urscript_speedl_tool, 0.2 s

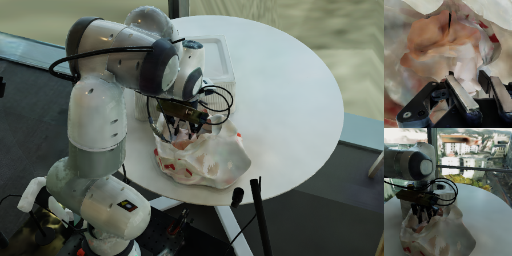R -20 1108 882, -6 99 -16, -92 1 39, 43. Camera 1200, 1 77 63, 100 -1 0

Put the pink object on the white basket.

speedl(in_tool([0.001, 0.001, -0.002, 0.00, 0.00, 0.00]), a=5)
rq_move(243)
